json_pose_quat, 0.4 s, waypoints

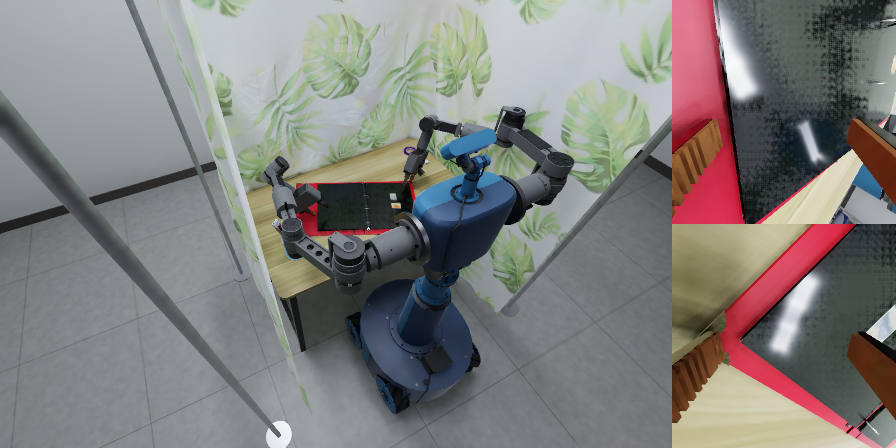R 465 -182 38, -15 34 -93, -41 83 37, 68. L 475 278 49, -17 -63 -76, -31 -70 64, 68. Camera -444 649 1166, 57 -28 -78, -44 -90 0
{"right": {"position": [0.465, -0.182, 0.038], "rotation": [0.038, 0.221, -0.957, -0.184], "gripper": 0.068}, "left": {"position": [0.475, 0.278, 0.049], "rotation": [0.345, 0.921, -0.178, -0.027], "gripper": 0.068}}

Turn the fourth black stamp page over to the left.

{"right": {"position": [0.464, -0.180, 0.036], "rotation": [0.038, 0.220, -0.957, -0.184]}, "left": {"position": [0.478, 0.283, 0.045], "rotation": [0.340, 0.923, -0.179, -0.023]}}
